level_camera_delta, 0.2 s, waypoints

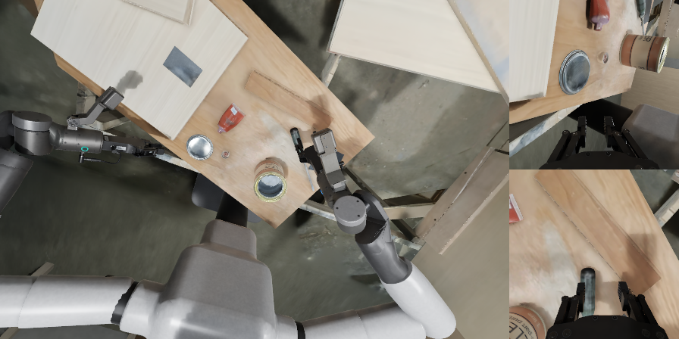R 147 633 -152, -19 88 44, 92 1 39, 41. L -282 624 -180, 75 59 -30, 55 -80 -23, 22. Camera 734, -1 93 -36, 100 1 0

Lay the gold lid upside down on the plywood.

done
